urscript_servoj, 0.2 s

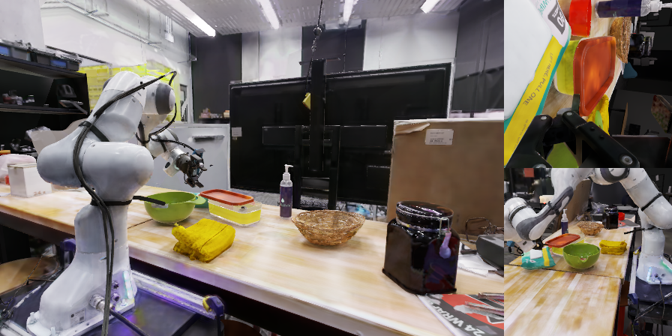R joints 24 40 9 -85 -48 67 -122, 530 84 133, -25 -90 -37, -13 -34 93, 79. Camera -396 -593 340, 89 43 -14, 43 -90 0
servoj([0.4102, 0.6910, 0.1562, -1.4918, -0.8298, 1.1698, -2.1371])
rq_move(25)

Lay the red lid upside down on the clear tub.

servoj([0.3939, 0.5945, 0.1678, -1.4717, -0.7985, 1.1547, -2.2235])
rq_move(0)
